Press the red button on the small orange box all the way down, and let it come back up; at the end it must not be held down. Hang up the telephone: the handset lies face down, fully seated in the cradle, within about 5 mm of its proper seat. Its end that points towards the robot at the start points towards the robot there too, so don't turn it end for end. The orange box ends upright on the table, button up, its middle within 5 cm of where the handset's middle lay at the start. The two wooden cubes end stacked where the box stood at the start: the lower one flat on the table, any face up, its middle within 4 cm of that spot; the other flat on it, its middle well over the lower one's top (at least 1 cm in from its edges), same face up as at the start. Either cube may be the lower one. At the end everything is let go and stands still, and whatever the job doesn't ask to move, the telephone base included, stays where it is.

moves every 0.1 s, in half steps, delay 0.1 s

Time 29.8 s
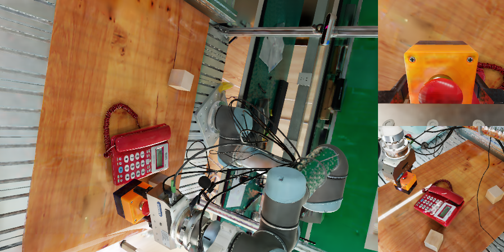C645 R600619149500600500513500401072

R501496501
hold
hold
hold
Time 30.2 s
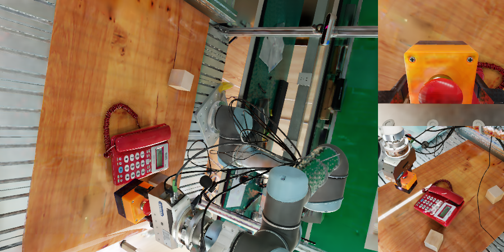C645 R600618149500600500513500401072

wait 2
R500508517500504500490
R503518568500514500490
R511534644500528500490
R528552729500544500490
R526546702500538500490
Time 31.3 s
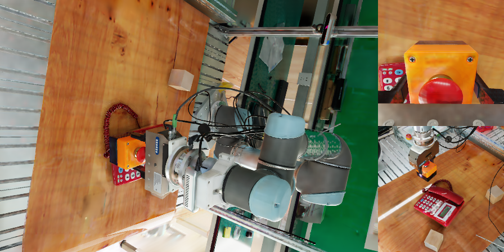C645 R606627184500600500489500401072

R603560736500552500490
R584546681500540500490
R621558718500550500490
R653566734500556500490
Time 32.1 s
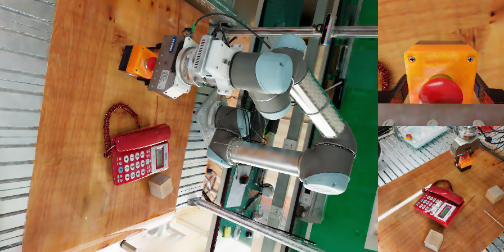C645 R632640234500600499452500412072

R587530588501526501490
R555518552501516501490
R530510527501508501490
R514504514
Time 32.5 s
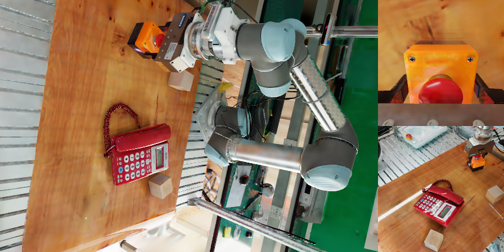C645 R644644246500600500441500419072

R506502506
hold
hold
hold
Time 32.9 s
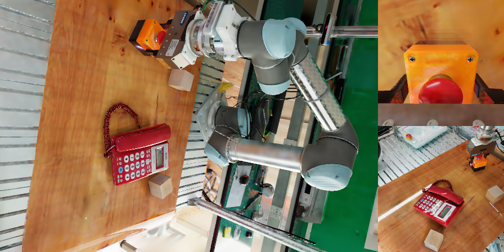C645 R645645248500600500440500420072

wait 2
R499512499
R499524499
R500528500
R500530500
R500526500
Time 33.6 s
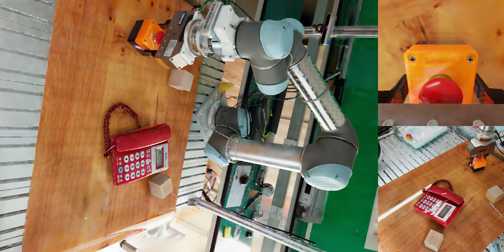C645 R645646248499600500440500420072

R500520500
R500516500
R500512500499500499520
R501508499499500499520
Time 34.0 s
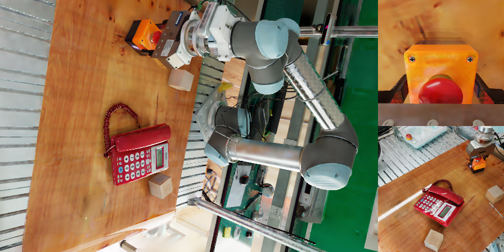C645 R645648248499600500440500420072

R501506499499500499518
R503504500
R501504501
hold
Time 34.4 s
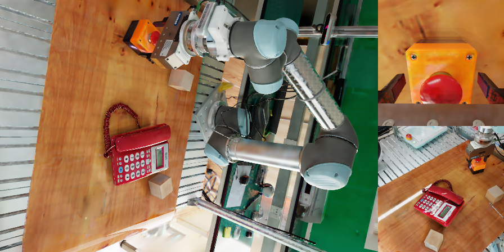C645 R645649248500600500440500420090

hold
R501476501
R501450501
R506410497500500500505
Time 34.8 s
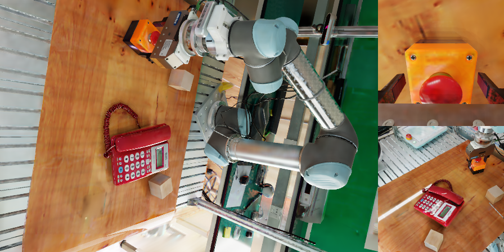C645 R645649248500600499440500420090

R509376494501500501505
R518376484
R528384477
R524416479
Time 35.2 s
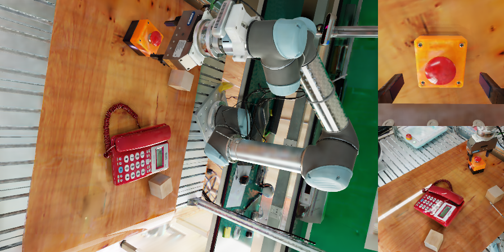C645 R646637247500600499440500420095

R518446484
R510470490
R506484494
R503490497
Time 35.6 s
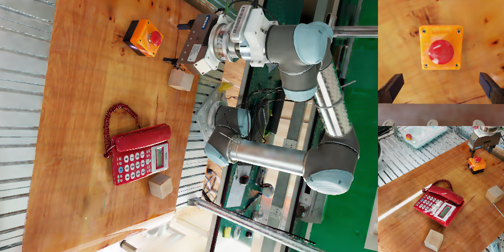C645 R649629245500600500440500420095

R501494499
R500496500
hold
hold
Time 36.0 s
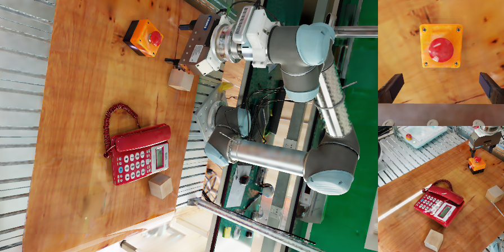C645 R649628245500600500440500420095

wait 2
R511502492
R543504472500494500500
R588510438500488500500
R635524403499482499500
R672542369499476499500
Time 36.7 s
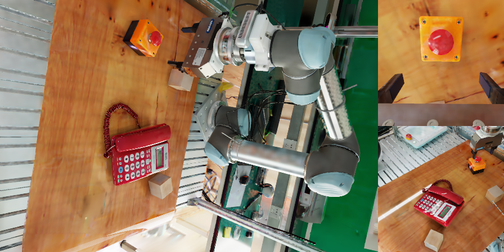C645 R653628242499600500442500418095

R690562348500472500500
R649556377500478500500
R640568377500478500500
R621570389500480500500
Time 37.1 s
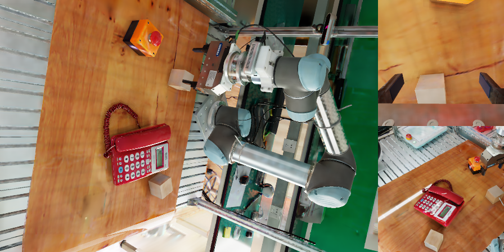C645 R674634226500600500451500413095

R598564406500484500500
R570548431500488500500
R543532458500492500500
R524518476
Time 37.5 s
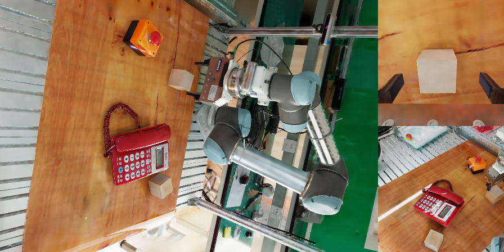C645 R686640215499600500457500410095

R511510489
R506506494
R503504497
R501504499
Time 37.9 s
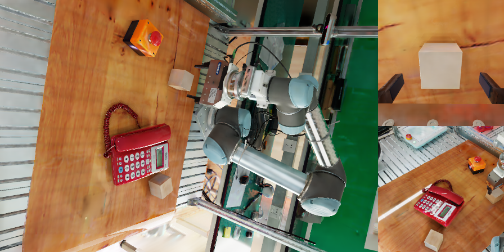C645 R688642213499600500458500409095

hold
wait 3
R500506500
R500514500
R500518500
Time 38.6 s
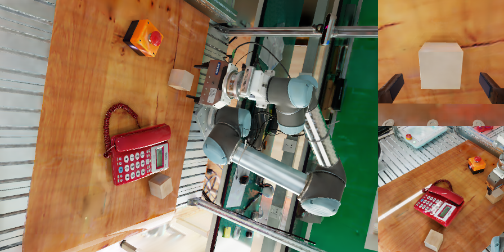C645 R688643213499600500458500409095

R500522500
R500522500
R500520500
R500518500
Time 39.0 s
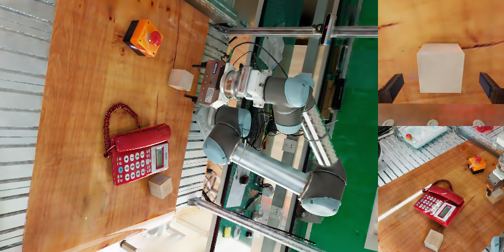C645 R688645213499600500458500409095

R500516500
R500516500
R500514500
R501512499
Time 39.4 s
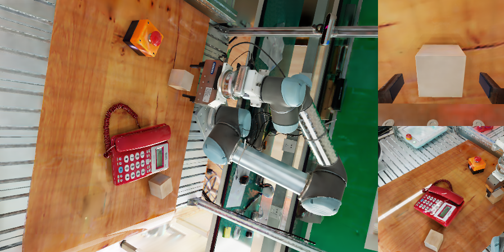C645 R688647213499600500458500409095

R501512499
R500510500
R500510500
R500508500
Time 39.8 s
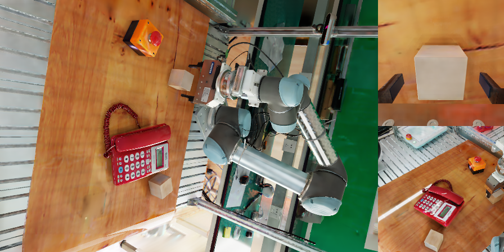C645 R688649213499600500458500409095

R500508500
R500508500
R500508500
R500508500
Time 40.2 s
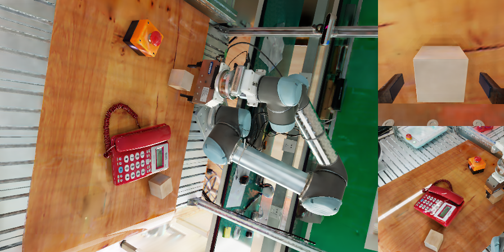C645 R688650213499600500458500409095

R500508500
R500508500
R500508500
R500506500
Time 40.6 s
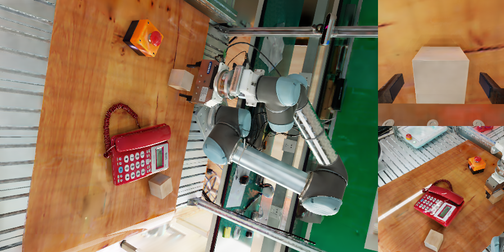C645 R688651213499600500458500409095

R500504500
hold
hold
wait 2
R501500499500500500460
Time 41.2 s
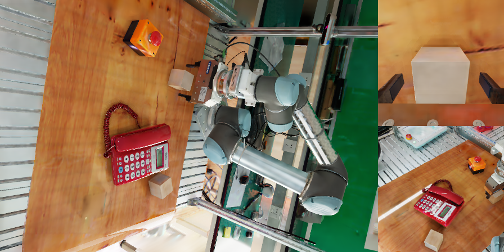C645 R688651213499600500458500409095

R500500500500500500460
R500500500500500500460
R500500500500500500460
R500500500500500500460
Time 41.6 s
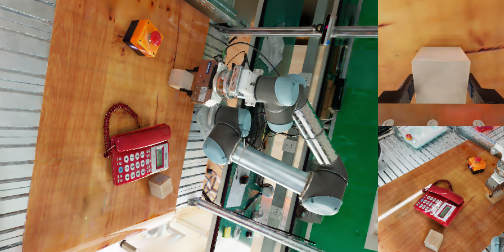C645 R688651213499600500458500409059

R500500500500500500460
R500500500500500500460
R499480499
R497462497
R480430483
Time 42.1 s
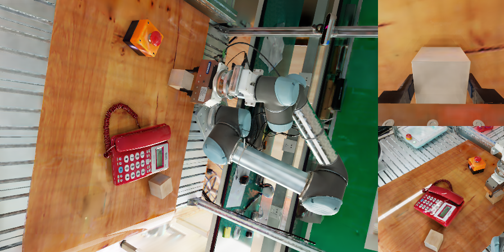C645 R688651212500600500458500409059

R463404469
R444388452
R428378439
R420374430
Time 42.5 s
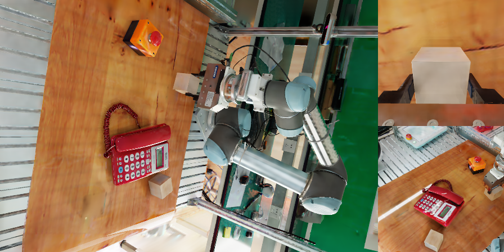C645 R684641209500600500458500409059

R415372426
R425390433
R437406442
R456436459
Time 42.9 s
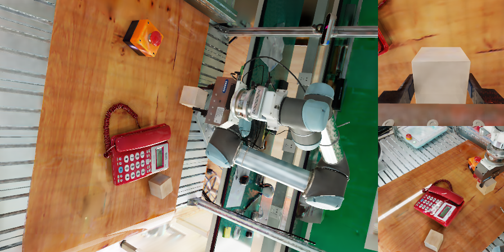C645 R675627201499600500458500409059

R472460474
R484478487
R492488494
R496494499
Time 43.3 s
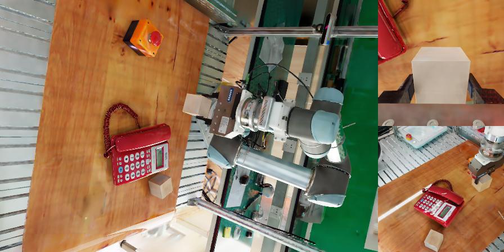C645 R670621197499600500458500409059

R499496499
hold
hold
hold
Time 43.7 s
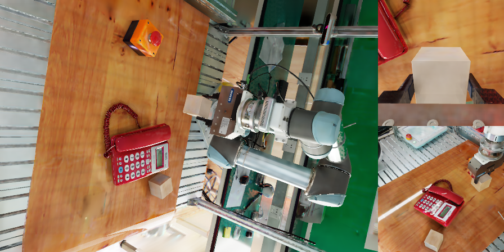C645 R670620197500600500458500409059

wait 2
R487500499500498500490
R449498491500488500490
R391500476500474500490
R322504449500458500490
R256520407500442500490
R292520416500452500490
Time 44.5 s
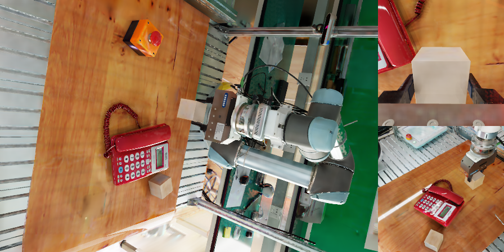C645 R659620194500600500467500406059

R257540369500444500490
R321536393500458500490
R288558341500448500490
R341550371500460500490
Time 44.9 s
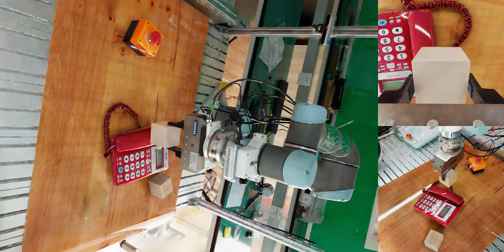C645 R632623182500600500488500401059

R312574314500452500490
R360560351500462500490
R344584300500456500490
R386566343500466500490
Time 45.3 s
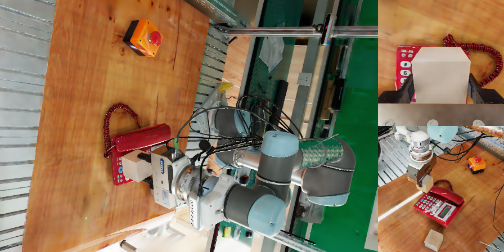C645 R611630163500600500507500400059

R382584307500462500490
R395588300500462500490
R413580322500468500490
R441560367500476500490
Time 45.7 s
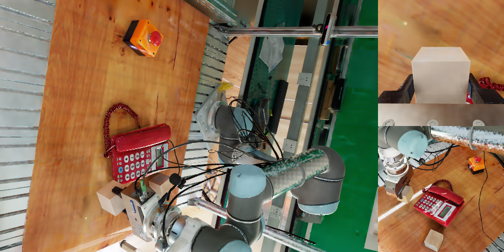C645 R597640141500600500522500403059

R465540416500486500490
R482522456500492500490
R490512479
R496506490
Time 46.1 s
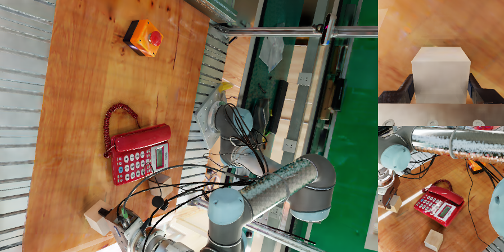C645 R591645129501600500530500405059

R497502494
hold
hold
hold
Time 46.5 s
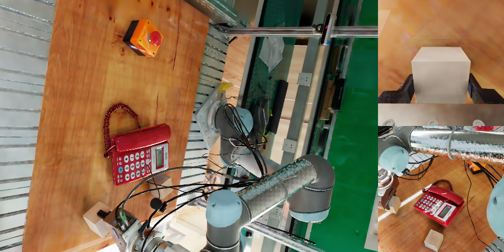C645 R591646128501600500530500405059

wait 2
R500512503
R500524503
R501528501
R501530501
R503528500
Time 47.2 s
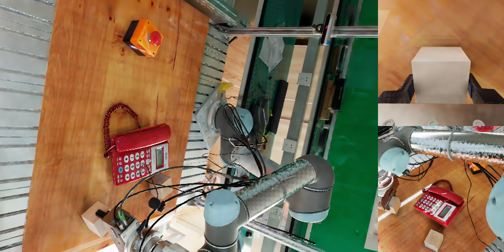C645 R591648128500600500531500405059

R503522500
R503518500
R503512500500500500520
R503508500500500500520
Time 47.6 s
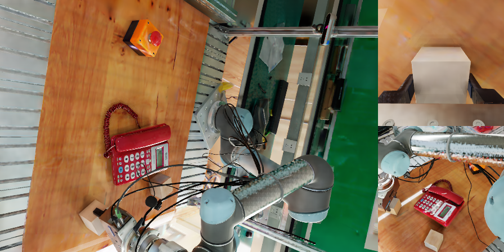C645 R591650128500600500531500405059

R501506501500500500518
R503504500
hold
hold
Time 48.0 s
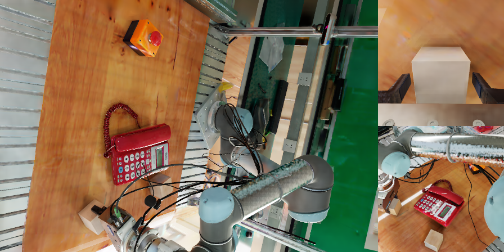C645 R591651128500600500531500405077

hold
R500482500
R500464500
R508438500500500500519
R516412499500500500519
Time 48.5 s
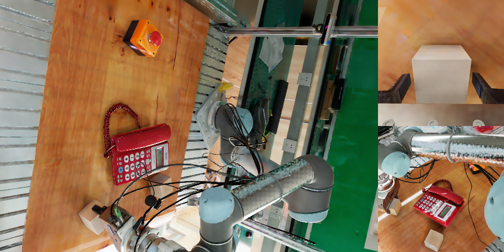C645 R591650128501600500531500405080

R525414497500500500512
R531420497
R525442497
R518462499
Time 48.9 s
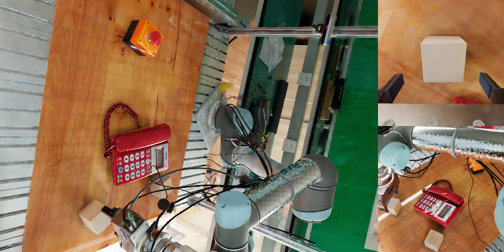C645 R594641128501600500531500405095

R510476499
R504486499
R501492499
R501494499
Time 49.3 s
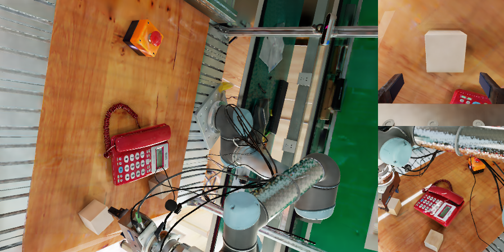C645 R596638128501600500531500405095

R499494499
R499496499
hold
hold
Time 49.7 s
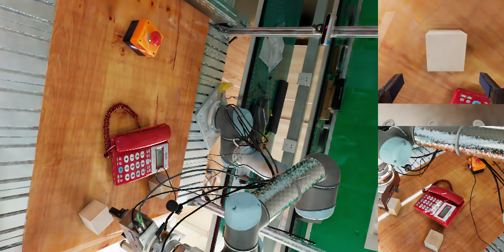C645 R596637127501600500531500405095

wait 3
R514498497
R550490490500504500500
R603482482500508500500
R664478472500514500500
R719480468500518500500
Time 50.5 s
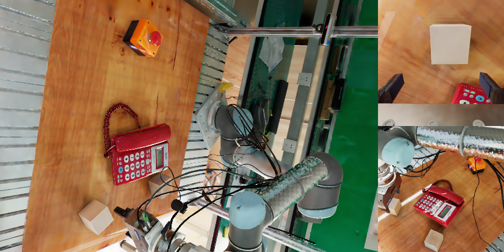C645 R601635126500600500529500404095

R759490468500520500500
R711496477500516500500
R719510482500518500500
R712524486500516500500
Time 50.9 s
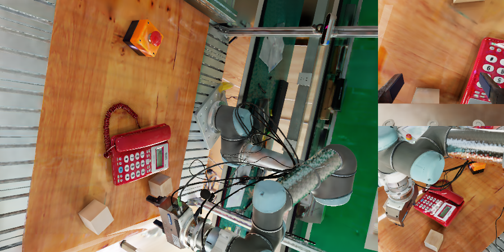C645 R627633122500600500522500402095

R704532489500516500500
R668532493500514500500
R617526496500510500500
R571518500
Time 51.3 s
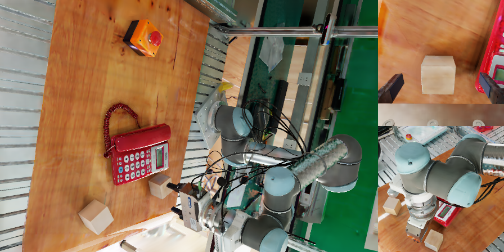C645 R651636121500600500516500401095

R537512500
R518506501
R508504500
R506502500
